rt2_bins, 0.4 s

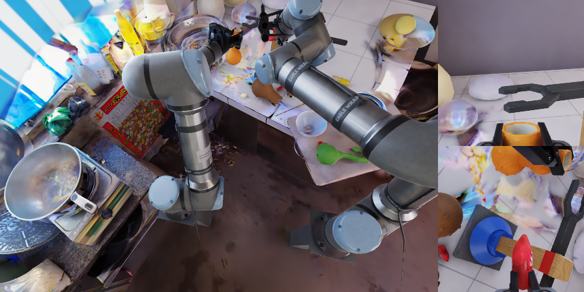R 647 7 343, 56 19 -81, 77 24 59, 13. L 746 183 272, 89 -40 -21, -41 -91 -3, 34. Camera -108 3 973, 38 19 -91, 21 -97 -11

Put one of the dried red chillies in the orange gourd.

0 159 168 129 109 88 195 255 128 128 128 128 128 128 254
